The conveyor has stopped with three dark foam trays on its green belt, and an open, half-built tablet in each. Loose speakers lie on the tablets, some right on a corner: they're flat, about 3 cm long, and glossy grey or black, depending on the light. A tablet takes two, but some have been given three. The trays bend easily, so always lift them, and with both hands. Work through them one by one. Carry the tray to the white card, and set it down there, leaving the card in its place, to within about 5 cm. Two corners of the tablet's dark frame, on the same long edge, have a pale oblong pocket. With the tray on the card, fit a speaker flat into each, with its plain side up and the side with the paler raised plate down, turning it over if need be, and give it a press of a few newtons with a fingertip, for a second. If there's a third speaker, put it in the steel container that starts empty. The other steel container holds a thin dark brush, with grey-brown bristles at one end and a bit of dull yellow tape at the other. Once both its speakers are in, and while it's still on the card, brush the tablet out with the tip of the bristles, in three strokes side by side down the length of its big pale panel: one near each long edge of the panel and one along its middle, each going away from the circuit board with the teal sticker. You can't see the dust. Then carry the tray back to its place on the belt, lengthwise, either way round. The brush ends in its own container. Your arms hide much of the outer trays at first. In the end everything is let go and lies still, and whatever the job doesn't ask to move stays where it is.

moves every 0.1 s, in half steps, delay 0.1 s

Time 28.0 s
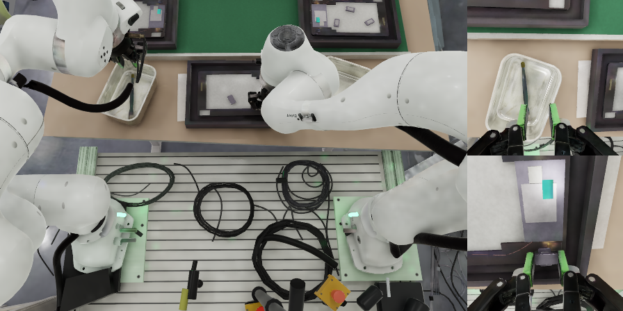C572 R527737362500600500600500503028e598608292 L431707382500599517600500502026e409614256

R500500502500500500473
hold
R500500504
hold
hold
hold
hold
hold
R502500502
hold
hold
hold
hold
hold
R500500498
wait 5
R500498498500500500514
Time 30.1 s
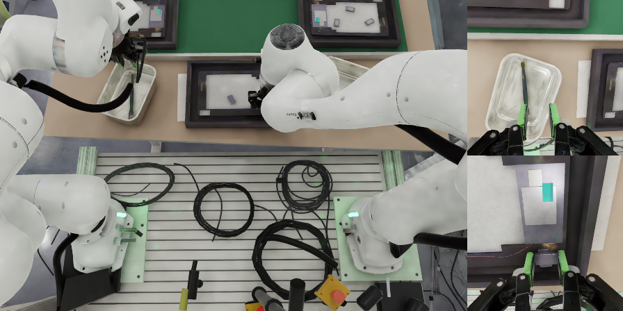C572 R527737363500600500600500503028e598608292 L431707382500599517600500502026e409614256

R500498498500500500508
R500492498500500500508
R500486500
R498488500
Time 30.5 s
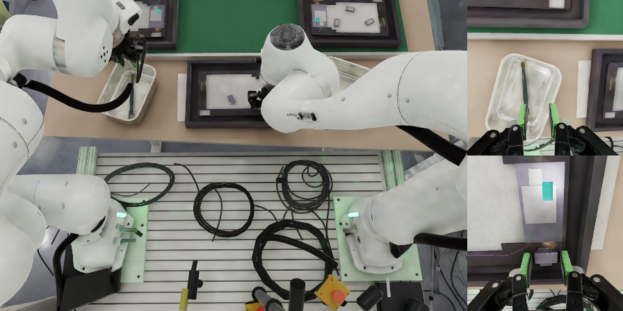C572 R527736362500600500600500503036e598608291 L431707382500599517600500502026e409614256

R498494500
hold
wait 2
R498506502
R498512500
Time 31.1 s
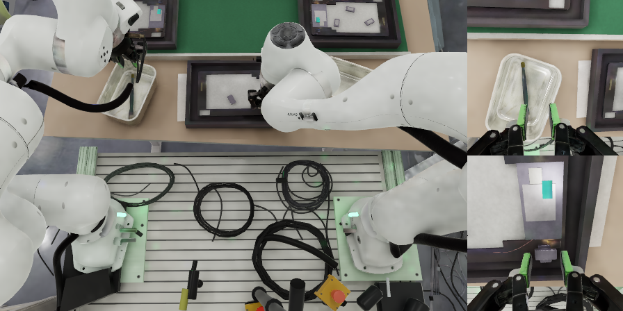C572 R527735362500600500600500503036e598607291 L431707382500599517600500502026e409614256

R498514502
R498508502
hold
hold
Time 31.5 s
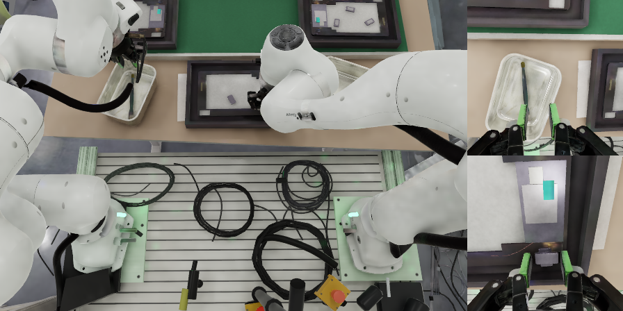C572 R527737362500600500600500503036e597608292 L431707382500599517600500502026e409614256

hold
R500498502500500500465
R500498500500500500465
R502498500500500498468
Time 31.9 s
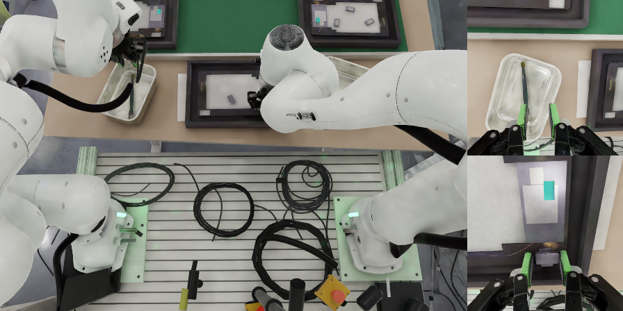C572 R527737362500600500600500503028e597608292 L431707382500599517600500502026e409614256

R502500500500500498473
R500500500500500500473
R500500500500500500473
hold
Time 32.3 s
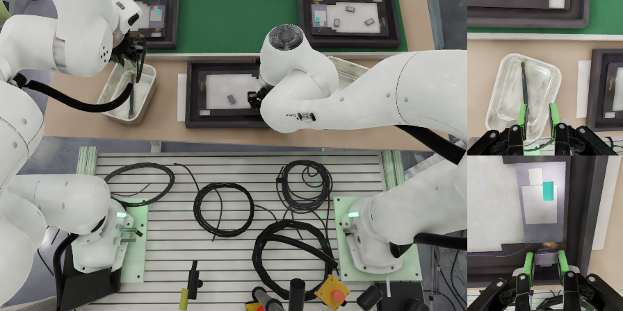C572 R527737362500600500600500503028e597608292 L431707382500599517600500502026e409614256

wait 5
R500500500500500500514
R500498500500500500508
R500492500500500500508
R500486500
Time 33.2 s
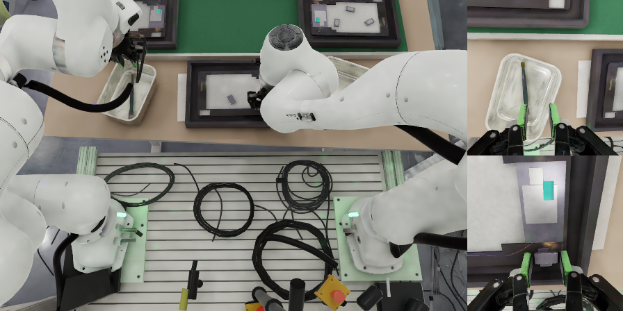C572 R527737362500600500600500503036e598608292 L431707382500599517600500502026e409614256

R500488500
R500496500
hold
hold
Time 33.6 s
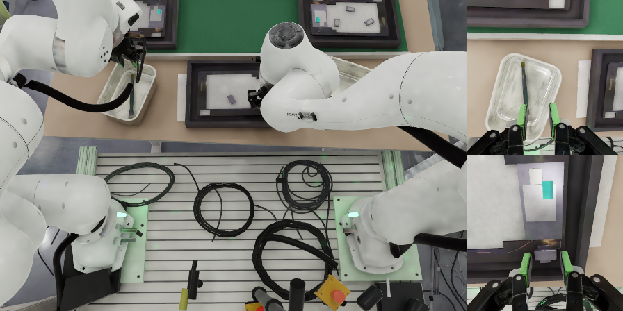C572 R527736362500600500600500503036e598608291 L431707382500599517600500502026e409614256

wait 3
R500506500
R498512500
R498512500
R500506500
hold
hold
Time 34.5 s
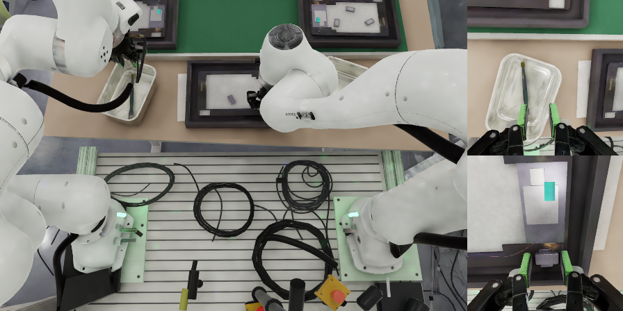C572 R527737363500600500600500503036e597608292 L431707382500599517600500502026e409614256

hold
R502498500500500500465
R502500500500500500465
R502500500500500500468
R502500500500500500473
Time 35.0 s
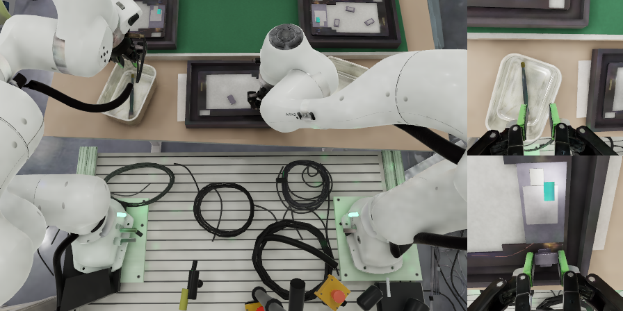C572 R527737363500600500600500503028e597608292 L431707382500599517600500502026e409614256

R500500500500500500473
R500500502500500500473
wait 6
R500498500500500500514
R500498500500500500508
R502492500500500500508
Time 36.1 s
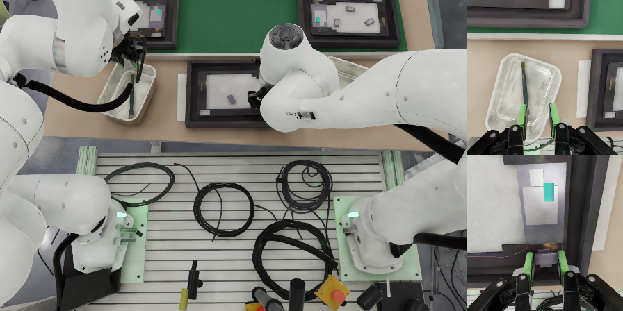C572 R527737363500600500600500503034e597608292 L431707382500599517600500502026e409614256

R502486500
R502488500
R500494498
hold
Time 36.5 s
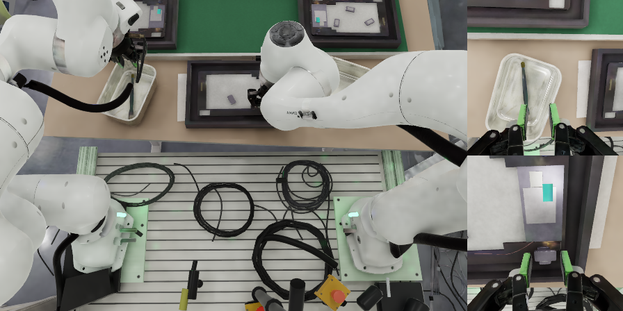C572 R527735363500600500600500503036e598607291 L431707382500599517600500502026e409614256

hold
R498502498500500500465
R498504496500500500465
R498506496500500500468
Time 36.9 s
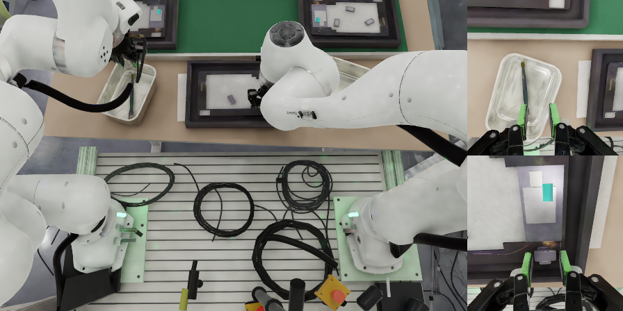C572 R527736363500600500600500504024e598608291 L431707382500599517600500502026e409614256

R500504498500500500476
R502508498500500500485
R502510500500500500493
R502512500
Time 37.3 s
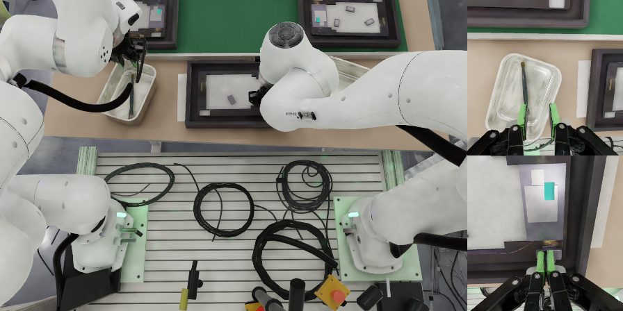C572 R527736363500600500600500504000e598608291 L431707382500599517600500502026e409614256

R502514500
R502514500
R502514500
R502514500
R502514500
R502514500
R502514500
R502514500
R502514500
R502514500
R502514500
R502514500
R502514500
R502514500
R502514500
R502514500
R502504500500500500535
R502494500500500500535
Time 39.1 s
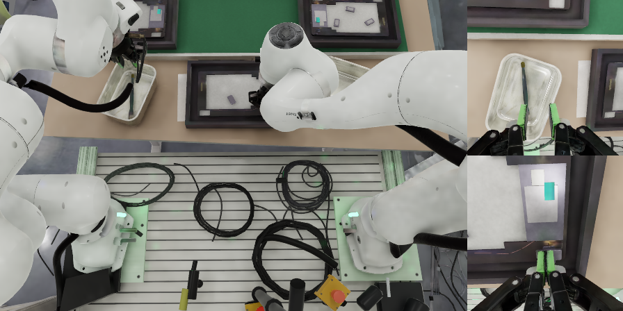C572 R527736363500600500600500504003e598608291 L431707382500599517600500502026e409614256

R502496498500500500533
R500498498500500500524
R500498498500500500516
R500500498498500500508
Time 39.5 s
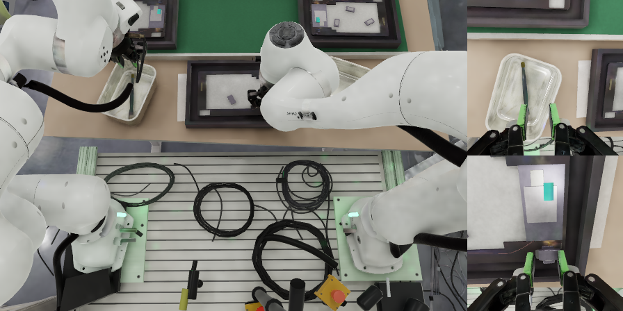C572 R527735363500600500600500504035e598607291 L431707382500599517600500502026e409614256

hold
hold
hold
R500506500
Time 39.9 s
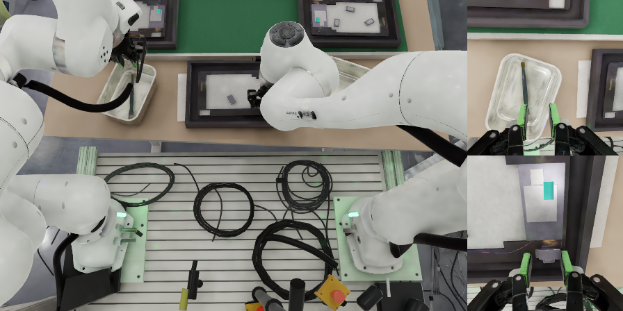C572 R527735363500600500600500504036e598608291 L431707382500599517600500502026e409614256

R500512498
R500514500
R500508500
hold
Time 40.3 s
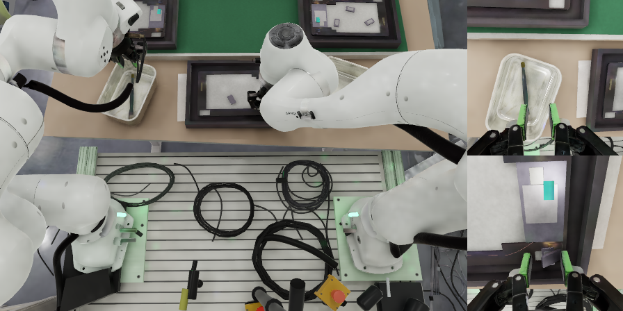C572 R527737362500600499600500504036e597608292 L431707382500599517600500502026e409614256

hold
hold
R500502500502500500465
R500500500502500500465
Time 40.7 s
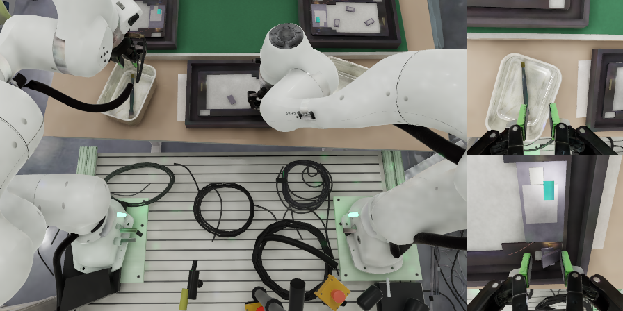C572 R527737362500600499600500504033e597608292 L431707382500599517600500502026e409614256

R498500500502502500468
R494502500500500500477
R496504500500500500480
R496506500498500502480
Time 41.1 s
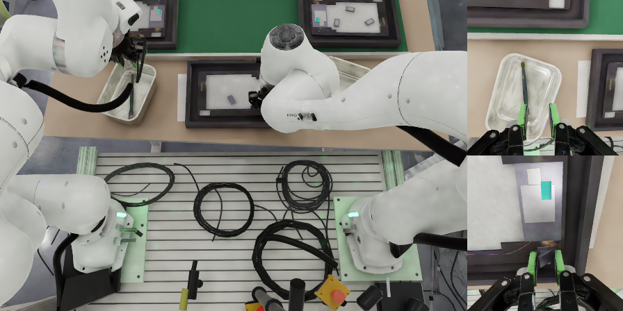C572 R527736362501600500600499503020e598608291 L431707382500599517600500502026e409614256

R496506502498500502481
R496506502
R496506502
R496506502
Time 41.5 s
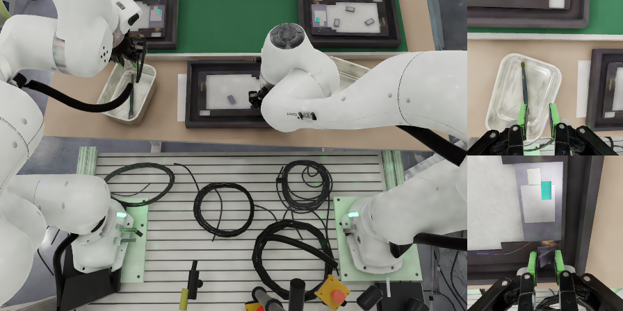C572 R527736362500600500600500503019e598608291 L431707382500599517600500502026e409614256

R496506502
R496506502
R496506502
R496506502
R496506502
R496506502
R496506502
R496506502
R496506502
R496506502
R496506502
R496506502
R494506502
R494506502
R494506502
R494506502
R494506502
R494506502
R494506502
R494506502
R494506502
R494506502
R494506502
R494506502
R494506502
R494506502
R492506504
R490506503
R490506503
R490506503
R490506503
R490506503
R490506503
R490506503
R490506503
R490506503
R490506503
R490506503
R490506503
R490506503
R490506503
R490506503502500502517
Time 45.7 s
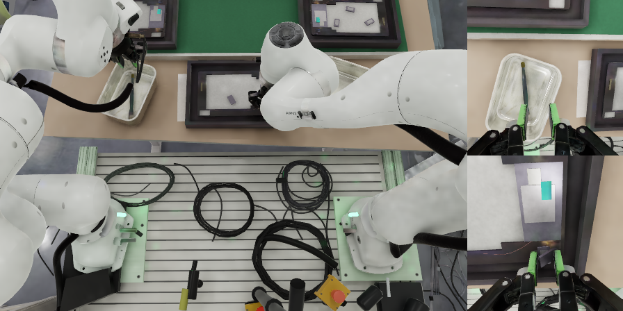C572 R527736363501600499600499503019e598608292 L431707382500599517600500502026e409614256

R490506503502500502517
R490498503502500502517
R498492502500500500510
R502490502
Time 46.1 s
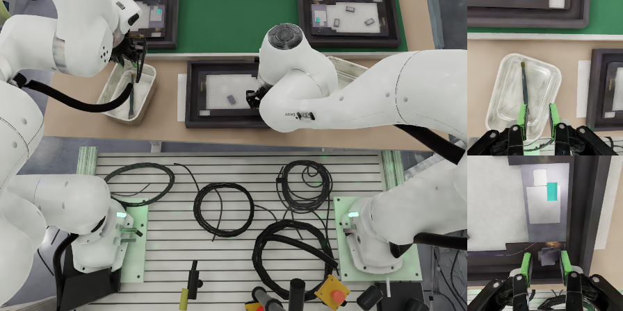C572 R526736363499600500600501503036e597608292 L431707382500599517600500502026e409614256

R502492500
R502498500
R502498500
hold
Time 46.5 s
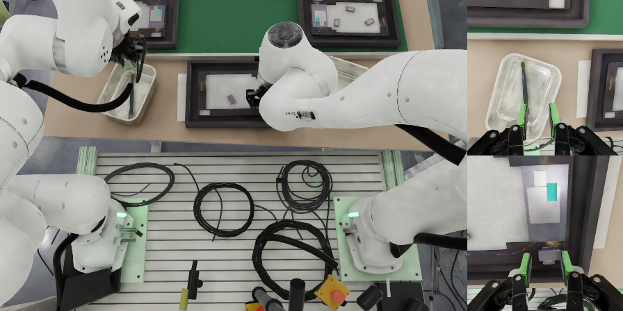C572 R526736363500600500600500503036e598608292 L431707382500599517600500502026e409614256

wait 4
R504500502
R508500506
R506502506
R502506502
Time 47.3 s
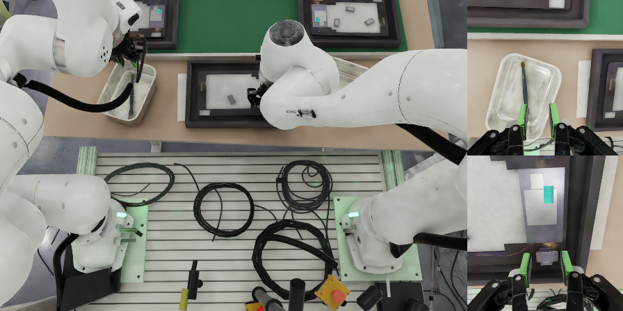C572 R527735364500600500600500503036e598608292 L431707382500599517600500502026e409614256

R498506500
R498506500
hold
hold
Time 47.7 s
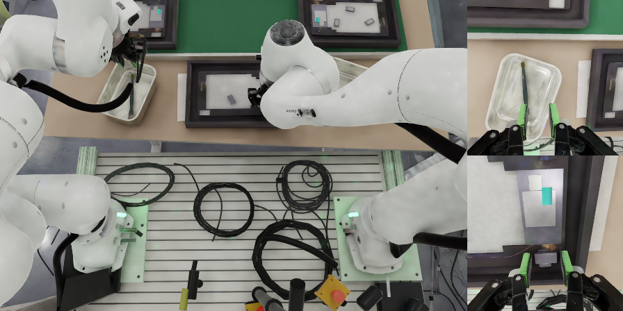C572 R527736364500600500600500503036e598608292 L431707382500599517600500502026e409614256

hold
R498502500500500500464
R500502500500500500464
R500498500500500500467
R500496500500500500473
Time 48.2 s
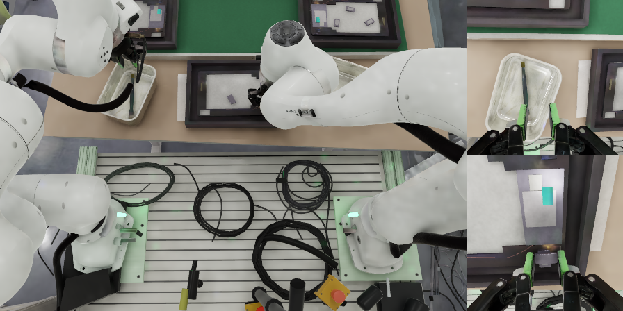C572 R527736364500600500600500503028e598608292 L431707382500599517600500502026e409614256

R494476500500500500473
R488458499500500500473
R444460493
R404476489
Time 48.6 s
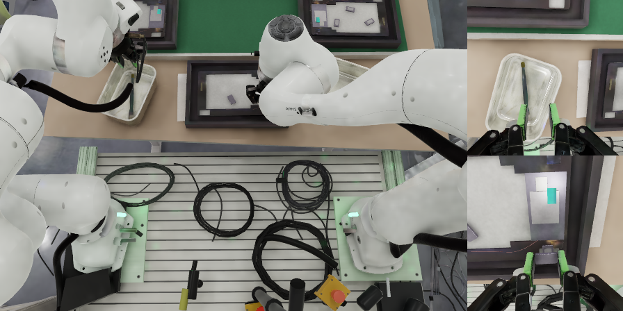C572 R523730364499600501600501503028e596608293 L431707382500599517600500502026e409614256

R370496489
R372498495
R372494495
R372494491
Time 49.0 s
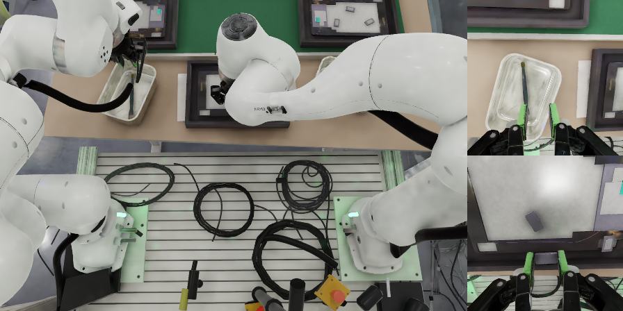C572 R496729361499600500600501503028e587611303 L431707382500599517600500502026e409614256

R398502497
R422508498
R464514500
R488514499
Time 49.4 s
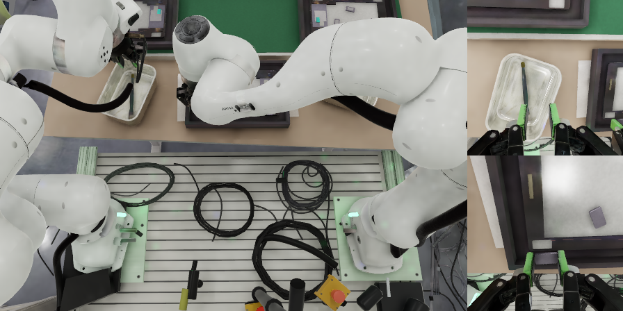C572 R478731361499600500600501503028e578616312 L431707382500599517600500502026e409614256

R506510502
hold
hold
hold
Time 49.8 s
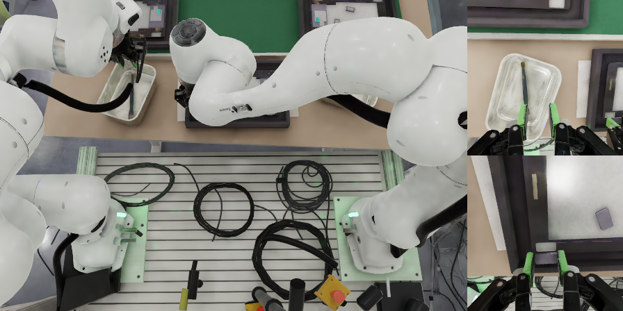C572 R479732361500600500600500503028e577617314 L431707382500599517600500502026e409614256

R500508504
R500514506
R500518506
R500516504
R500512502
R500510502
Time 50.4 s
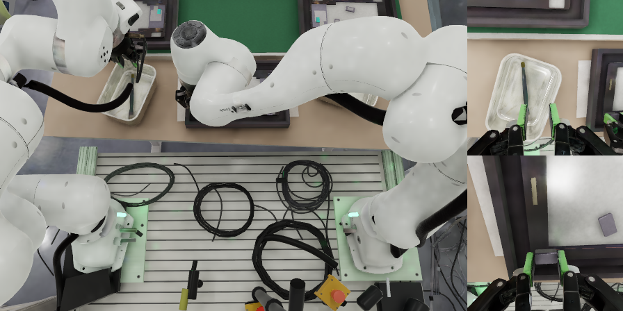C572 R479735362500600500600500503028e576617315 L431707382500599517600500502026e409614256

R500508500
R500508498
R500506498
R498506498
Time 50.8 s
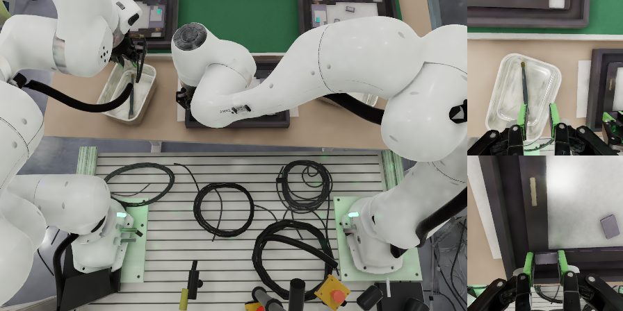C572 R479737361500600500600500503028e575618315 L431707382500599517600500502026e409614256

hold
hold
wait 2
R500500500500500500514
R500500500500500500508
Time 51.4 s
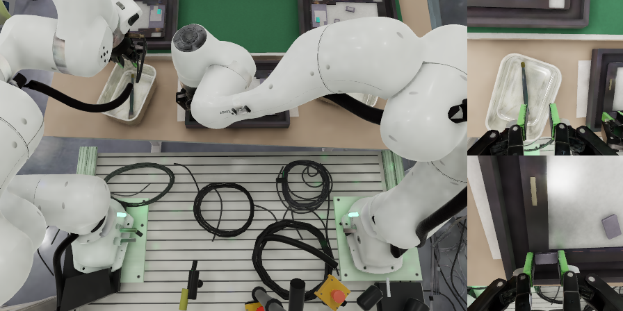C572 R479737361500600500600500503028e575618315 L431707382500599517600500502026e409614256

R500492500500500500508
R500486500
R502488500
R502494498
